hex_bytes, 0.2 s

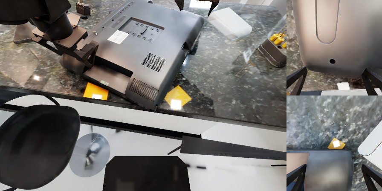R 202 264 529, 21 97 16, 89 -12 -44, 100. L -198 268 280, -8 99 8, 91 11 -39, 100. Base. Camera 308, 0 87 50, 100 0 0

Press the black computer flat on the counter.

7FF80480580C8297E50297E77F28107E97F081801D800800800
